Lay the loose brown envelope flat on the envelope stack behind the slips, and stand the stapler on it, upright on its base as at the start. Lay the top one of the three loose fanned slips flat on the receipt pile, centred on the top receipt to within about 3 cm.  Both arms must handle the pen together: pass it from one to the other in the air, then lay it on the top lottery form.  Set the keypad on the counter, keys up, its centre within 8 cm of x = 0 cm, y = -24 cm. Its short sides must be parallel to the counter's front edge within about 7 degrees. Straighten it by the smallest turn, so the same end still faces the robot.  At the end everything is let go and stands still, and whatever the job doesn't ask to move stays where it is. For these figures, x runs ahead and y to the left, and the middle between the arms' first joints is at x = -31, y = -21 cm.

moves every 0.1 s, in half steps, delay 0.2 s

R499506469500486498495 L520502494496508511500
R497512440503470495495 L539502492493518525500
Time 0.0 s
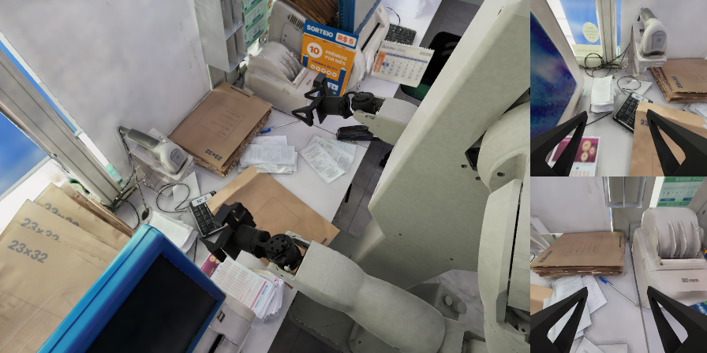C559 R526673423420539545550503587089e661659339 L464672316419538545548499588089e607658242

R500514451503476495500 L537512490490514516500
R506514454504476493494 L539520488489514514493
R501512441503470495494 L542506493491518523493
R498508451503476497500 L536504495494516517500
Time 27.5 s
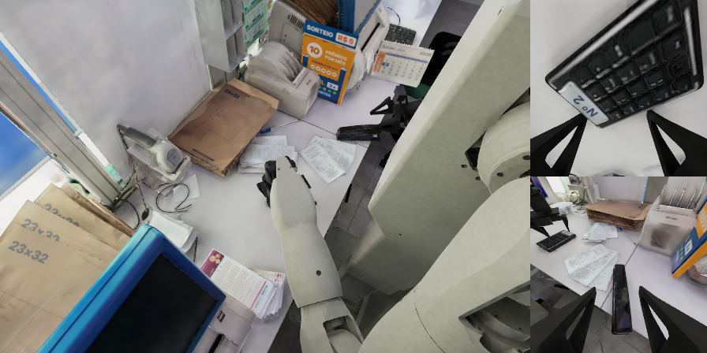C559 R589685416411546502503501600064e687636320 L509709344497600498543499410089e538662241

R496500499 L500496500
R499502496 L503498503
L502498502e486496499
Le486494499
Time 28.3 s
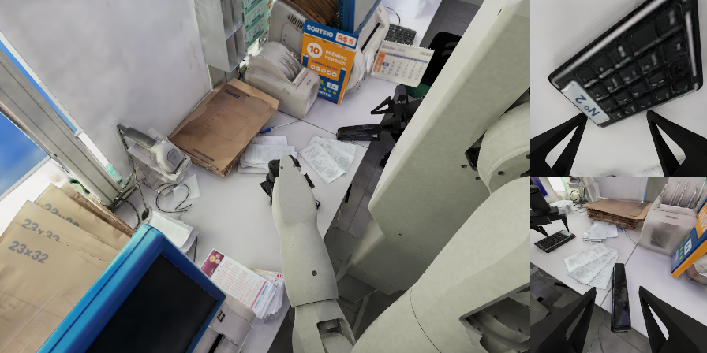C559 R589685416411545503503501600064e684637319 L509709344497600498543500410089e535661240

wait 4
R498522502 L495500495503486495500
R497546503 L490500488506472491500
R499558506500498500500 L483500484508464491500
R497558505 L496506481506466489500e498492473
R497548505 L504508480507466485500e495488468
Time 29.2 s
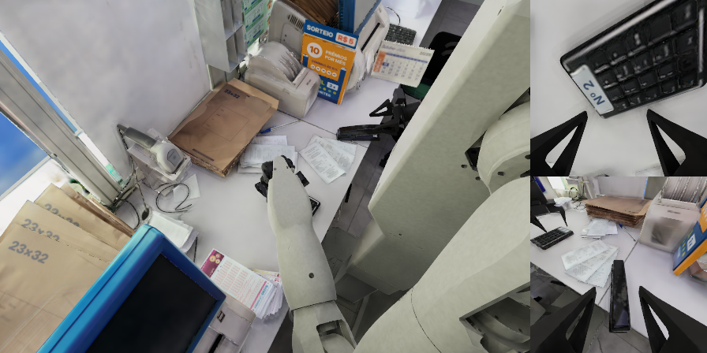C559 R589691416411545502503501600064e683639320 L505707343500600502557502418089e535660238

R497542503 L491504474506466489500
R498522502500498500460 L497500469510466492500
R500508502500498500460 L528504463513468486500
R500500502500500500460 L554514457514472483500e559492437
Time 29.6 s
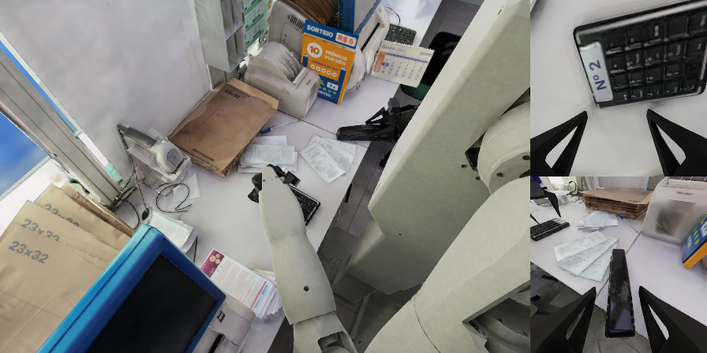C559 R589700416411545501502501600051e681641322 L502706340505599511576504435089e539659232

R498500500500500500470 L552512456514472485500e567490439
R498500500500500500471 L535508473506482491500
R500500502500500500471 L526506493503490497500
L527504516
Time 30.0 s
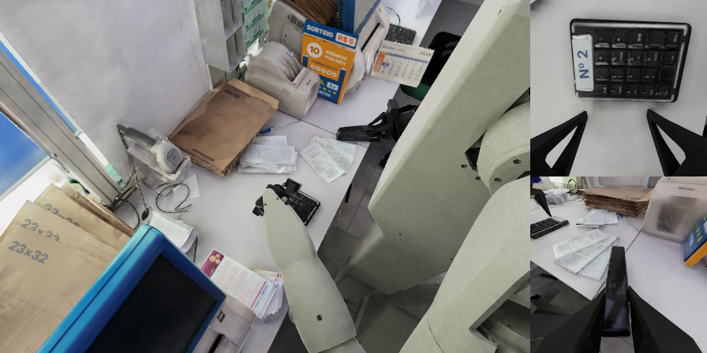C559 R589700416411546501502501600030e681641322 L511708332511597521587501450089e548658224

L518500522
L515500526
L513500525e518514529
L497486514502500498500e515510517
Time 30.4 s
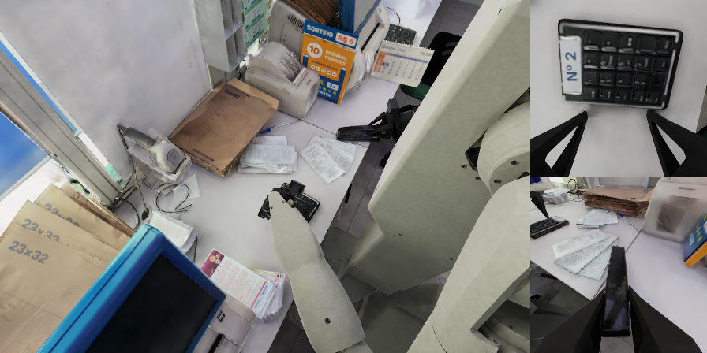C559 R589700417411546501502501600030e681641322 L515709336512597521587500451089e551659225

L489478502505500497500
L487484493
L491486494504500499500
L496484499507500495500
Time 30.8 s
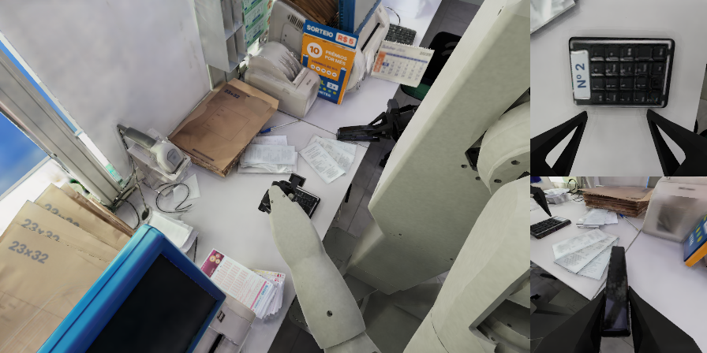C559 R589700417411546501502501600030e681641322 L513705338512596524587501452089e552661227

L498484500507500495500
L498486498505500497500
L500488500505500497500
L498488500505500497500
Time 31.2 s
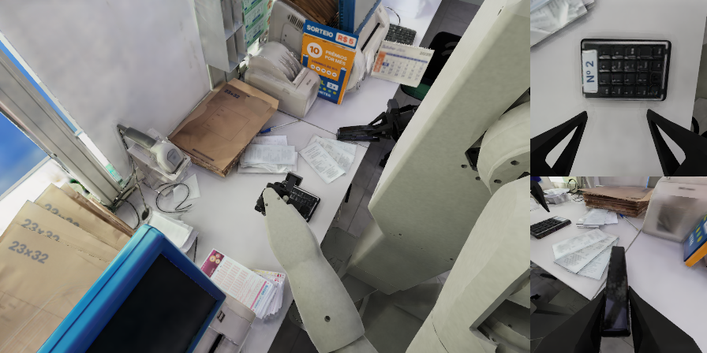C559 R589700417411546501502501600030e681641322 L512702338515595528587501452089e552660226

L496488499505500497500
L500492500
hold
L504502499
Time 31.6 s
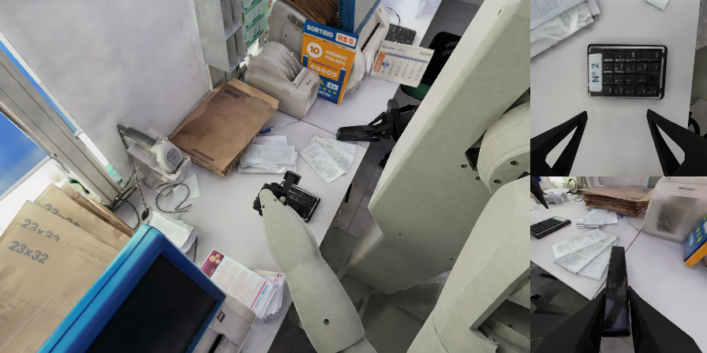C559 R589700417411546501502501600030e681641322 L511699338516594531588501452089e552660226

L504502499
Le495498495
Le493498496
hold
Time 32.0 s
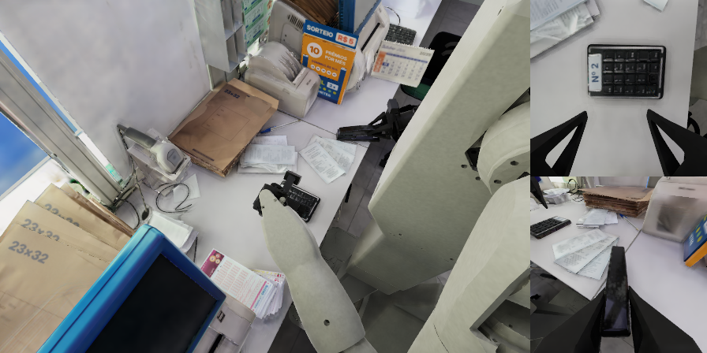C559 R589700417411546501502501600030e681641322 L512700338517593531587500451089e553660225

hold
hold
R480462496 L491468514514496493486
R461424492 L482436527528492486486
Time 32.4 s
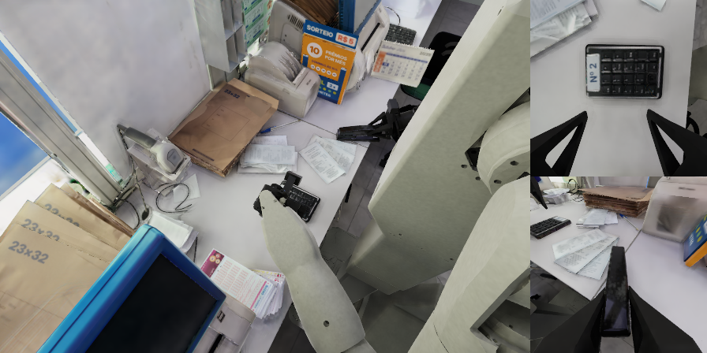C559 R589700417411546501502501600030e681641322 L512700338517594531587500451089e553660225

R427410486 L474418533536490485477
R407424484 L490420539536492483486
R409446484 L501434533530494484478e515508516
R419450495e485520521 L496444528525494487487e506506511
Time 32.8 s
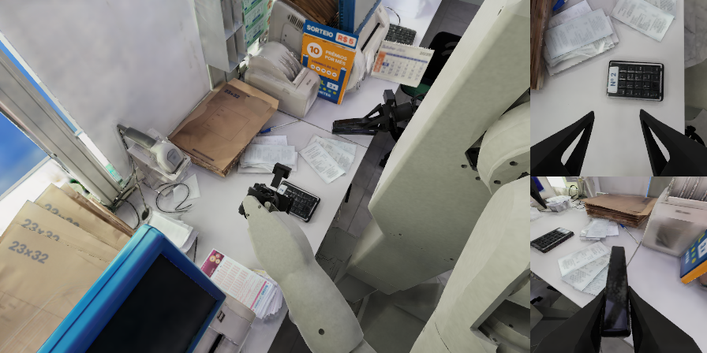C559 R578688414412548501502502600030e680642323 L507685342523583551590502457059e554661227

R431456499e492518529 L487446522523494491493
R433466500 L482446519523494491486
R428468501 L488444526525494489486
R422470500 L496446528525494487492
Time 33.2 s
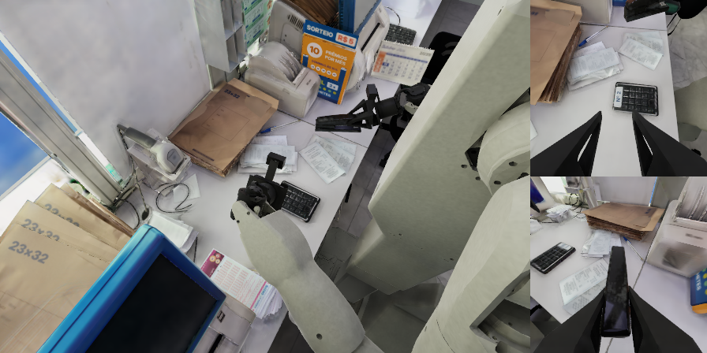C559 R561680413412547501502502600030e675647327 L504673347527570567592501462035e557663232

R423474504e476530544 L498468518514496493500
R423478508e478530553 L501490506e496500499
R425482508 Le492496490
R453488508
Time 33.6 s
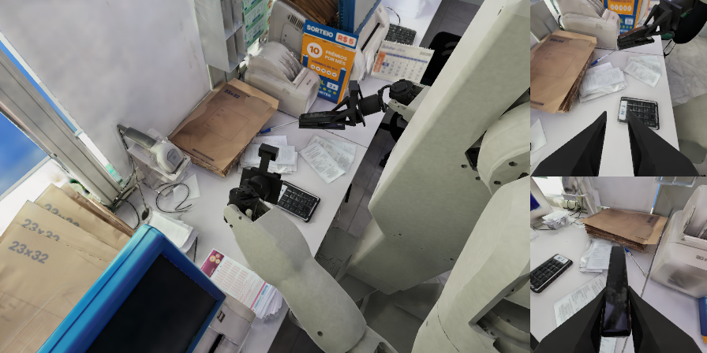C559 R548677412412547501502502600030e670652332 L504667351528562573593500464031e560664235

R449488507
R438492505e469524538
R421488507e457530546
R448486505
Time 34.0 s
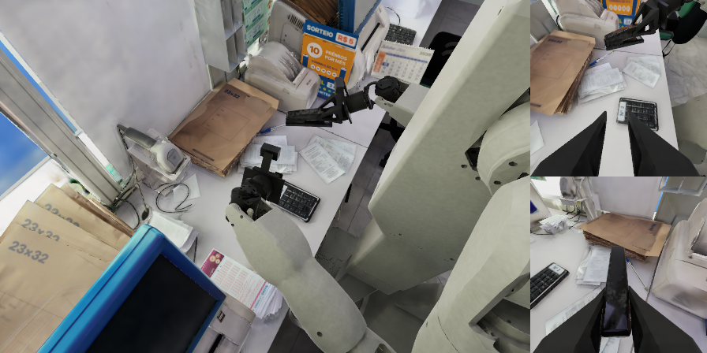C559 R535677413412547501502502600030e664658340 L504667351529562573593500464031e559664234

R451484510
R441494510
R421492505
R443486506
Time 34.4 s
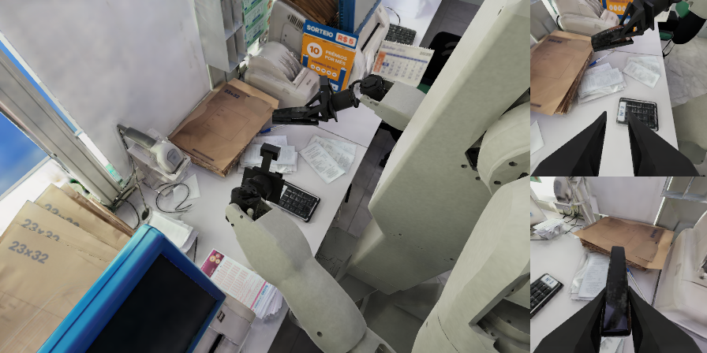C559 R524677414412547501502502600030e656662345 L504667351529562573593500464031e559664234

R449482509
R441490508e457516530
R423492506e443518537
R444486502
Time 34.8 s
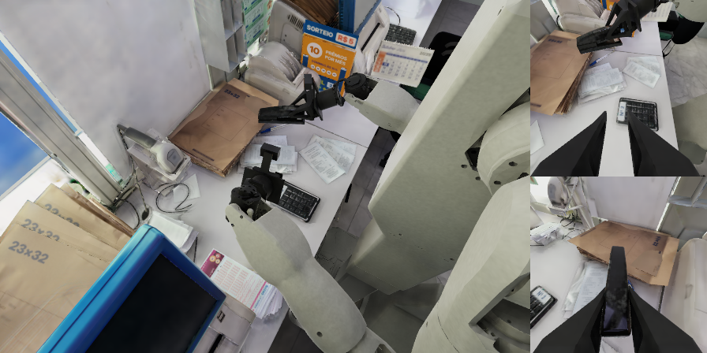C559 R512676415412547501502502600030e647665350 L504667351529562573593500464031e559664234

R448482511
R440492512
R423494508
R444486504
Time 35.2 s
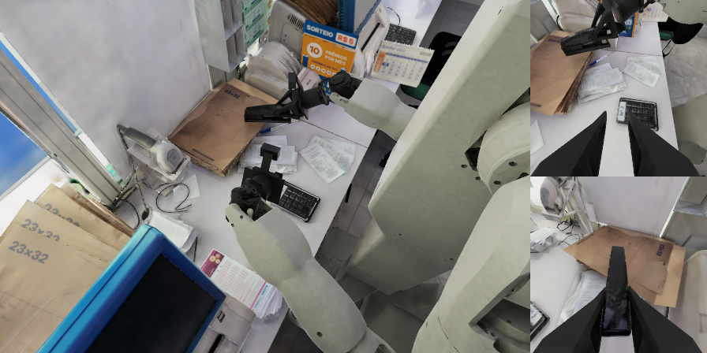C559 R503675416412547501502502600030e639667354 L504667351529562573593500464031e559664234

R445484507
R437494509
R423502508
R444490502e458502522
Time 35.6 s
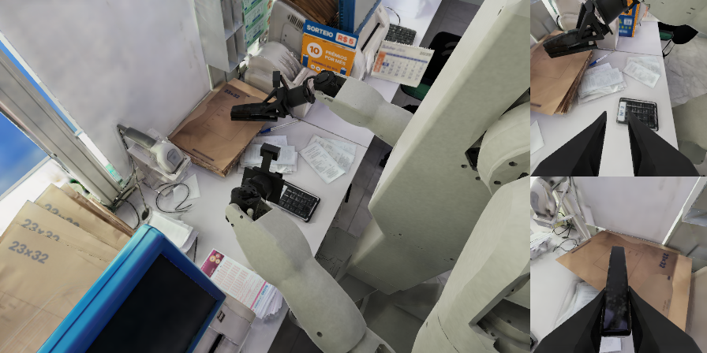C559 R492675417412547501502501600030e629669358 L504667351529562573593500464031e559664234

R446488505e462500524
R439500507
R425508514
R449494509
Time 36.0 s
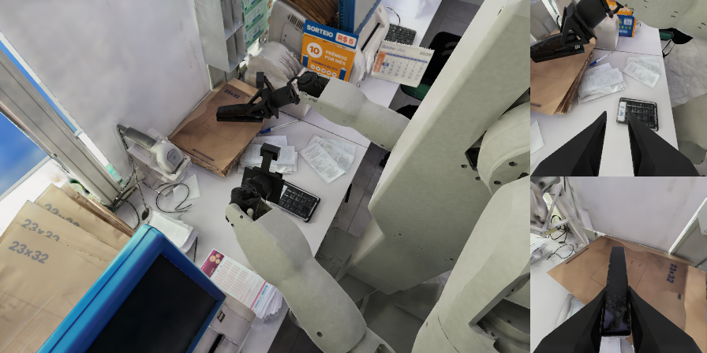C559 R480676417412547500502502600030e620669361 L504667351529562573593500464031e559664234

R450494504
R446510505
R459528501e474496517
R476524499e493498515
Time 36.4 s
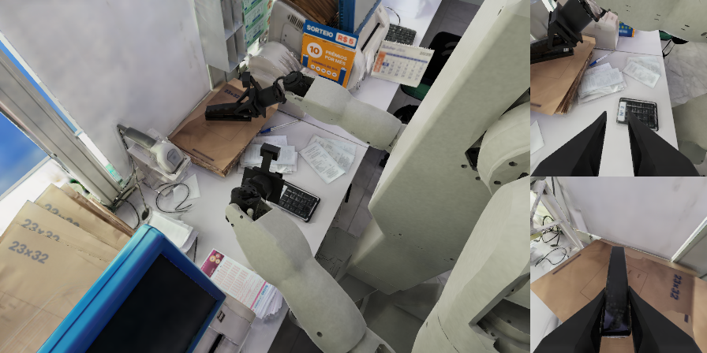C559 R469680419412547501502502600030e612669365 L504667351529562573593500464031e559664234

R494510499
R501506506
R502502509502502500538
R503500507502502500538
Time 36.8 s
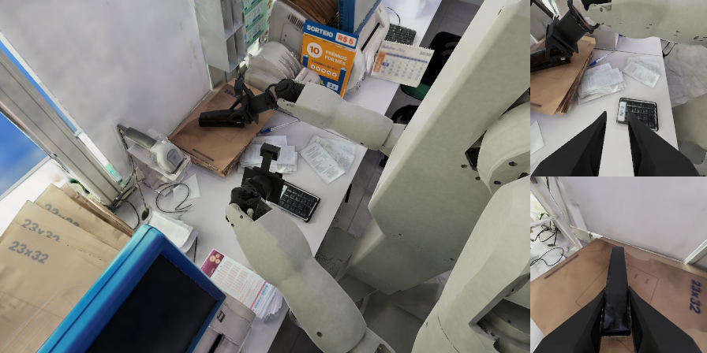C559 R466681417411546499501502600030e610669366 L504667351529562573593500464031e559664234

R501498506502502500534
R501502504500500500514
hold
hold
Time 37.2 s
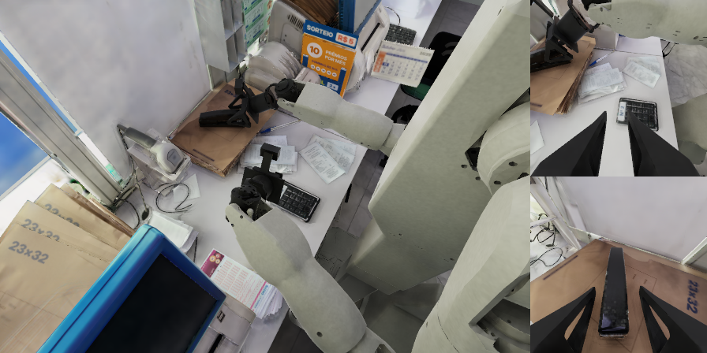C559 R467681418411545500501502600067e610669366 L504667351529562573593500464031e559664234

hold
hold
R525482497
R549466498
R567458500
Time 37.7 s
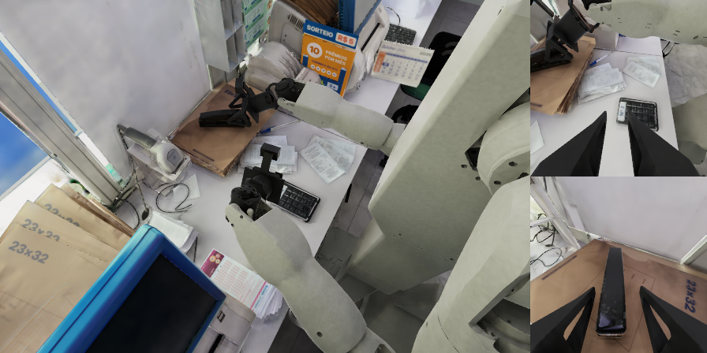C559 R468678418410544501501501600067e613669366 L504667351529562573593500464031e559664234

R549484498
R553494493499502496500
R563492491497504493500
R574486489499504496500
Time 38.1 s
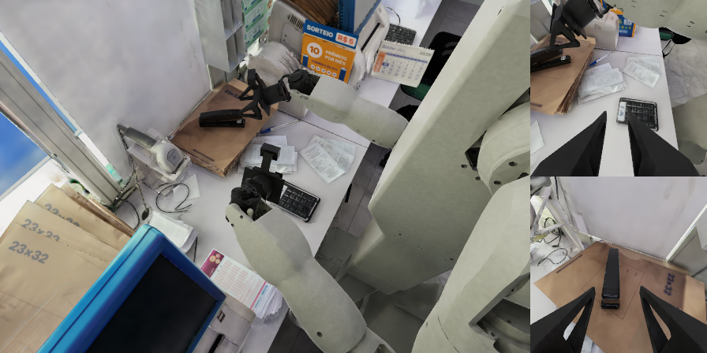C559 R478674419411546502502500600067e620669365 L504667351529562573593500464031e559664234

R579502493498506491490
R580514491496508489490
R580516489496510489494
R553512491497506493500
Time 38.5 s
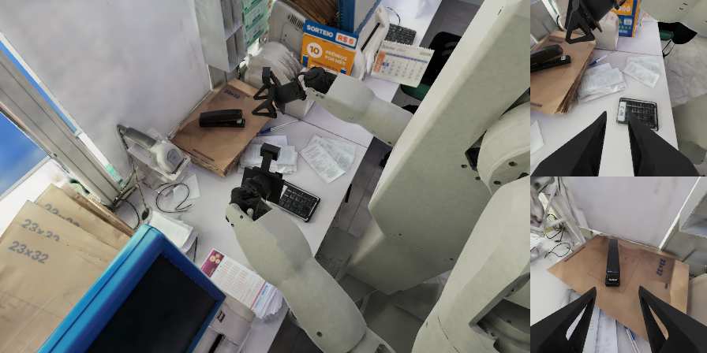C559 R492672418413549505506501600057e629669361 L504667351529562573593500464031e559664234

R553514493497506493494
R562516495498510489494
R575518496498512489500
R574536500495514485500
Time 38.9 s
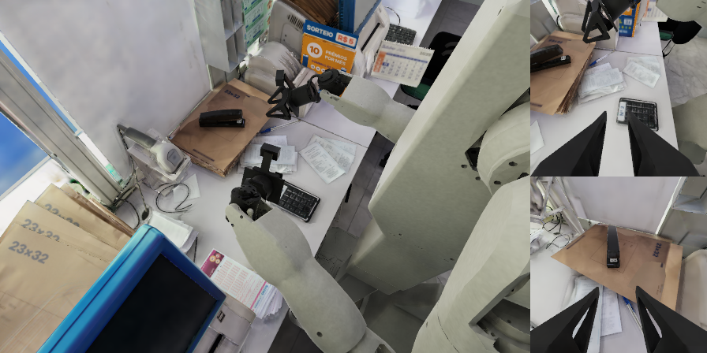C559 R503673418416554509512502599051e638668356 L504667351529562573593500464031e559664234

R568544507494518480500
R545532508495514485500
R530538513495514487500
R522546521495516485500
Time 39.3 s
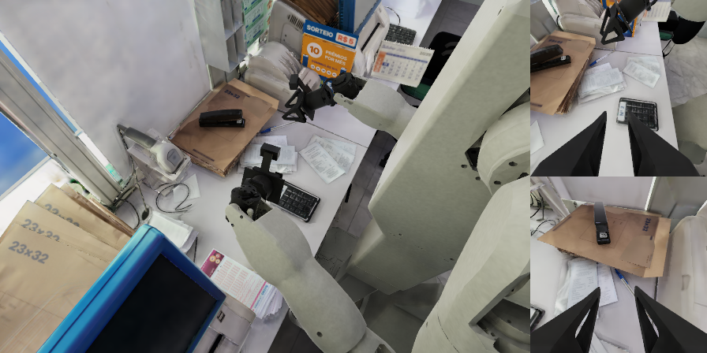C559 R516680419425564516523503597051e644666350 L504667351529562573593500464031e559664234

R522548523495518485500
R511540517497514487500
R505530515496510489500
R503524513498508491500
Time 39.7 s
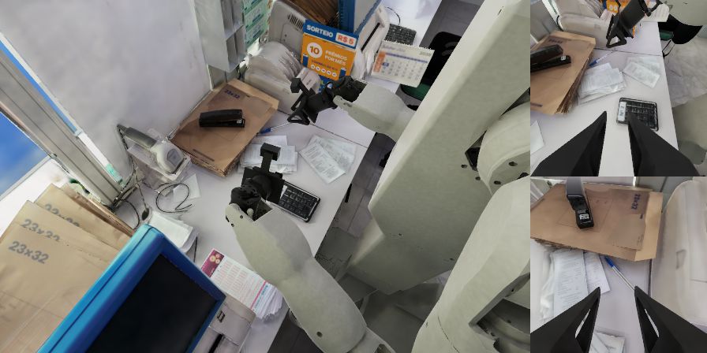C559 R520688423433570522533502594051e642666348 L504667351529562573593500464031e559664234

R503520513499508494500e482502490
R505520507497506495500
R503518505497506495500
R503514505497506495500e459500461
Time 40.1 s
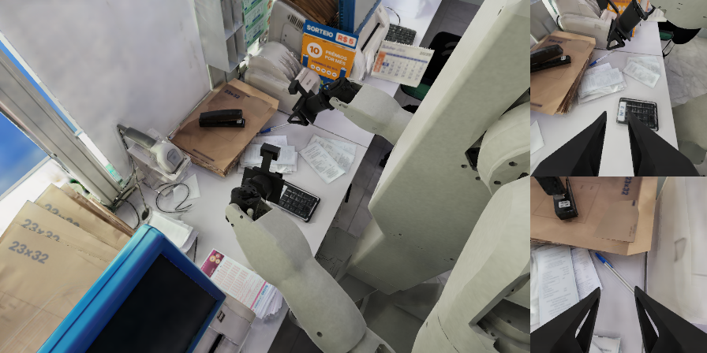C559 R521692426437574525538501593051e638667345 L504667351529562573593500464031e559664234

R498514502497506495500
R495514497495504497500
R497510497
R500504500
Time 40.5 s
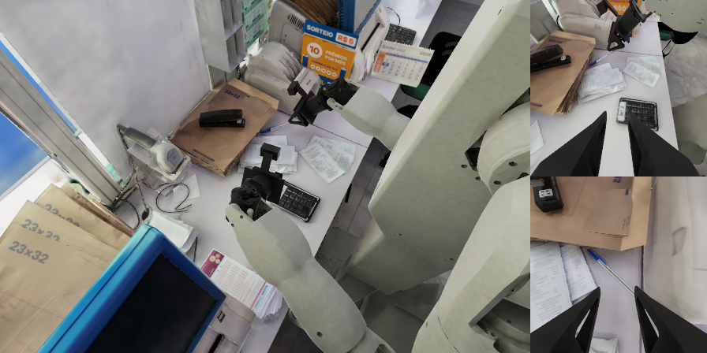C559 R521695428441576526541500591051e632666339 L504667351529562573593500464031e559664234

R500504498
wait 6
R485522505
R469542512
R462548514500500500505
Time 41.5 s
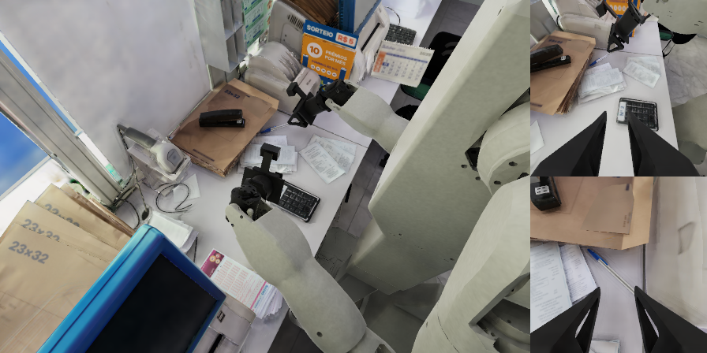C559 R520698428442577526541501591051e628667338 L504667351529562573593500464031e559664234

R464542513502500502505
R478534507e494504517
R493530503e507502516
R509516496500496498496
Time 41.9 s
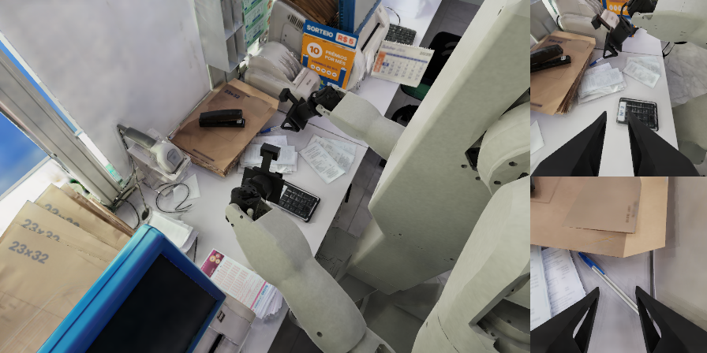C559 R514706431441576526542502591054e625667340 L504667351529562573593500464031e559664234

R523506491500494498500
R531504488500492498492
R532504484500490500495e556498516
R530504484500490500492e555496518
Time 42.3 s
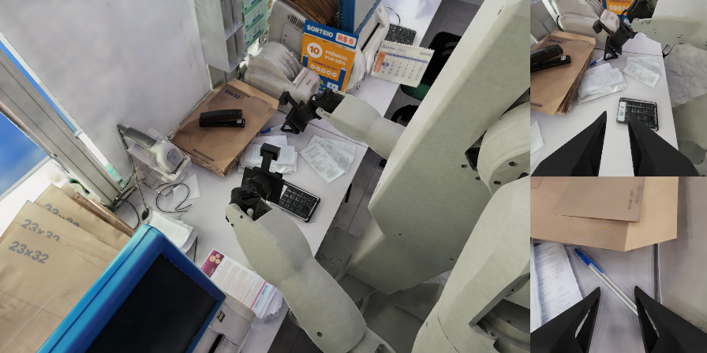C559 R517707429440576523538502592047e630667343 L504667351529562573593500464031e559664234

R534504487502490498495
R532504486502492498492
R530504482500492498495
R525482489500490500500
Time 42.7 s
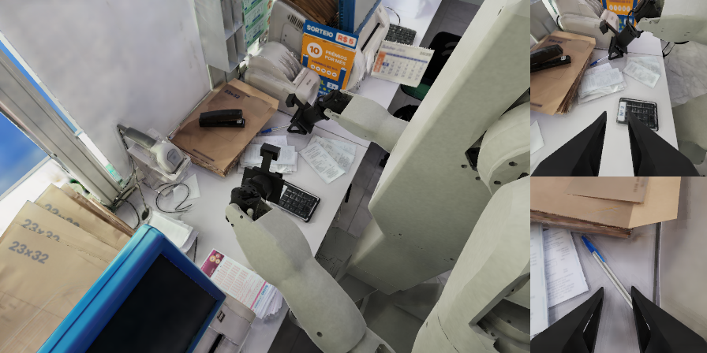C559 R522708427439576521533501594039e637667345 L504667351529562573593500464031e559664234

R521458498500488502500
R529456508502478509495
R541466509503468513495
R541490511505480505500
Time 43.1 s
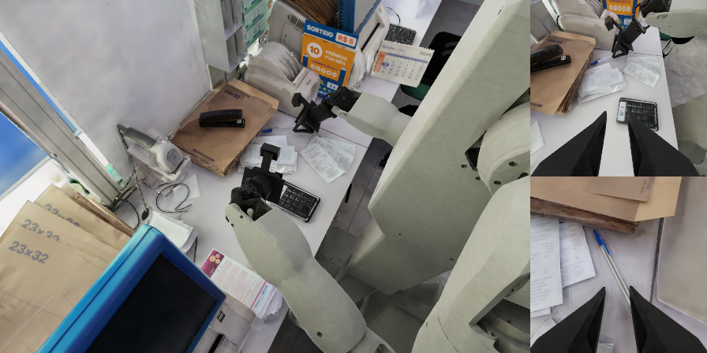C559 R525701425434574513523503597034e645665349 L504667351529562573593500464031e559664234

R539496508503484503500
R528490494500478508500
R529488498500476510500
R528496510503488503500
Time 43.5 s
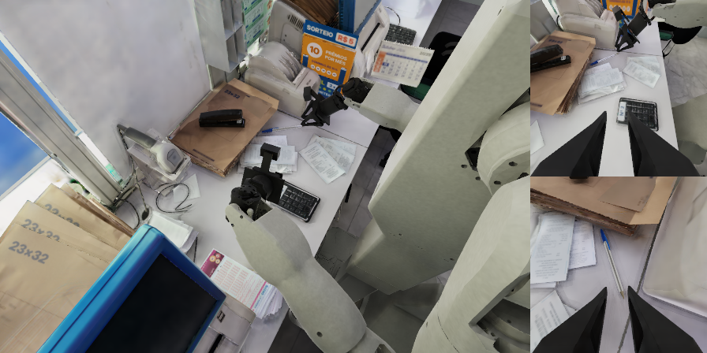C559 R532698426427569501505503600031e656663357 L504667351529562573593500464031e559664234

R518496504502490502492
R513494495501488504492e515494505
R517494496501488504500e517492506
R520496502502492502500
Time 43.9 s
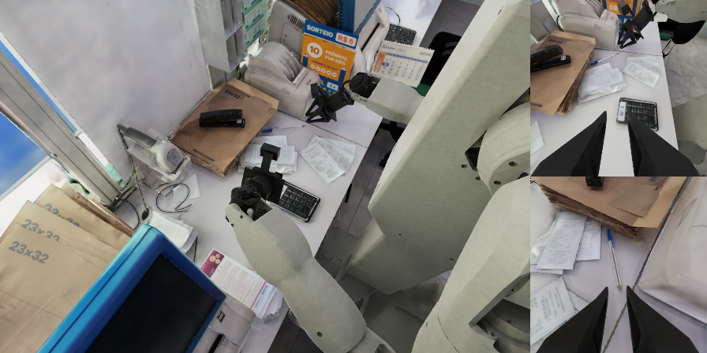C559 R535696427425566497498502600022e661661361 L504667351529562573593500464031e559664234

R516496499501490504500
R515494499501488504500
R515496499500492502500
R510500502
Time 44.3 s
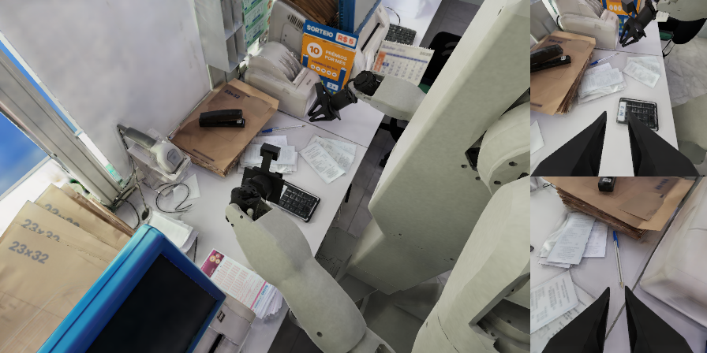C559 R538695428424564492490501600022e663660363 L504667351529562573593500464031e559664234

R504502499
R501502496
R501502496
R503502497
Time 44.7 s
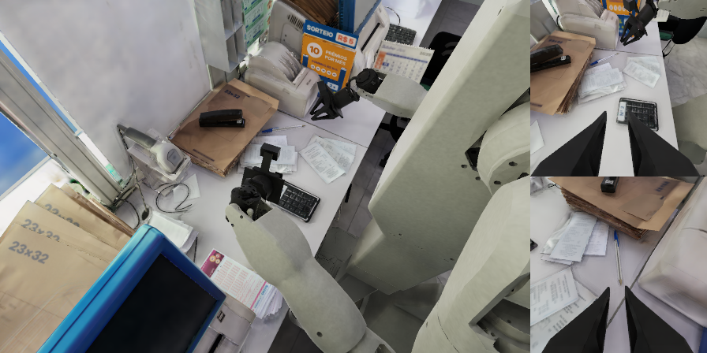C559 R539695428424564492490501599022e665660364 L504667351529562573593500464031e559664234

hold
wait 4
R477520501501504506500
R454540504499510512500
R461536502498510508500
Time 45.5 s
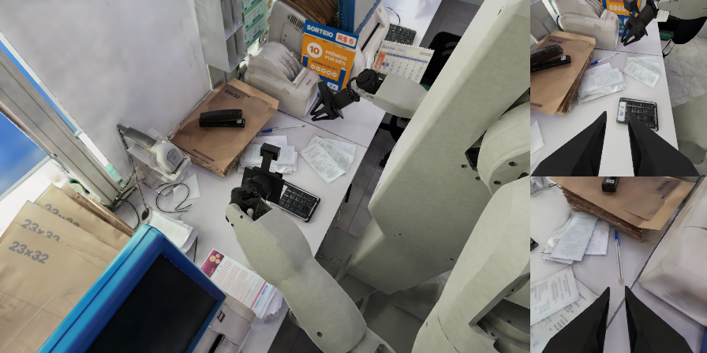C559 R538698429423563493491500600022e663660362 L504667351529562573593500464031e559664234

R459526499498508508500
R458530507500508510500
R469534512500508508500
R483528502
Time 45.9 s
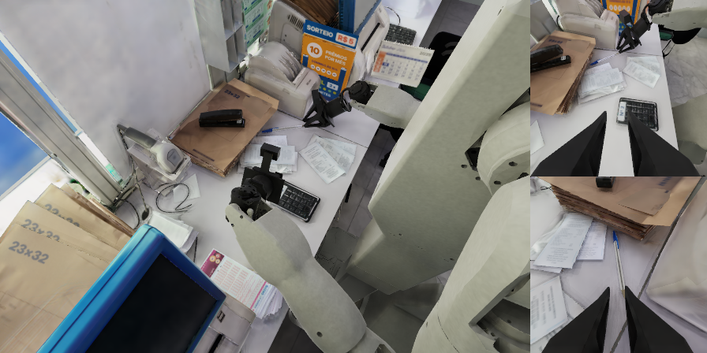C559 R531705429419558497496500600022e657663359 L504667351529562573593500464031e559664234

R492512498500502500478
R496502501500502500478
R499502504500502500490
R497502503500500500493
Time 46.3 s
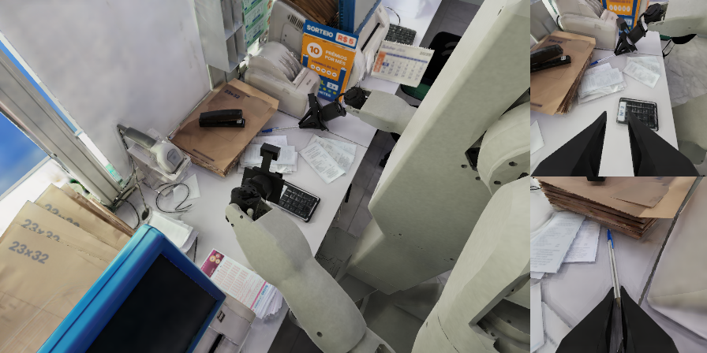C559 R530707429418557497497501600008e655664358 L504667351529562573593500464031e559664234

R498502502500500500493
R499502504500502498493
R519470480500488500493
R538436457500476500493
R528430438502466500493
R507444440504464499493
